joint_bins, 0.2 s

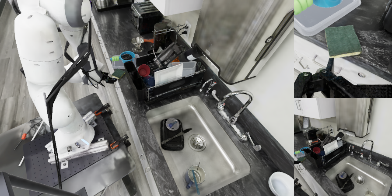R joints 8 19 43 -158 -134 127 -23, 326 299 53, 75 20 -63, 28 -96 4, 88. Camera 120 -489 841, 32 51 -80, 85 -53 0

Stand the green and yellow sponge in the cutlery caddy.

128 133 126 130 115 127 129 254
